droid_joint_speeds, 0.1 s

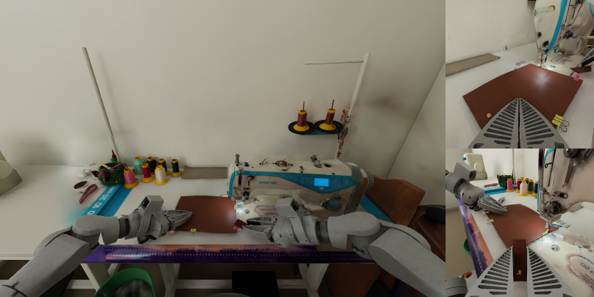R joints -86 -46 -4 -126 26 -34 34, 326 -68 49, 49 71 -50, 82 -57 0, 24. L joints 82 42 2 -105 -24 19 -39, 401 160 20, 60 -66 -44, -75 -67 -1, 0. Base. Camera -124 24 583, 89 0 -45, 0 -100 0

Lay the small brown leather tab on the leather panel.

[0.09, 0.16, -0.15, -0.16, -0.02, -0.30, -0.29, 0.83, 0.00, 0.00, 0.00, 0.00, 0.00, 0.00, 0.00, 1.00, 0.000, 0.000, 0.00]
